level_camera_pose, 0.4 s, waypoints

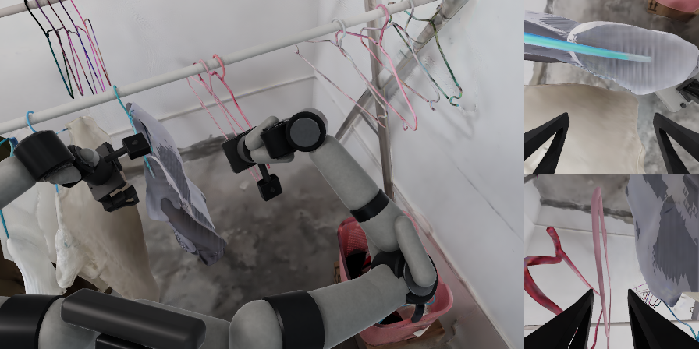R -114 603 537, -36 70 61, -87 -1 -50, 35. L -368 614 469, 10 94 31, 52 22 -82, 89. Camera 1779, -9 79 61, 99 11 0
R471651384464570561413499450035 L408653367510594531552522418089

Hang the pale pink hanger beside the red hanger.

R473651385464570561414499450000
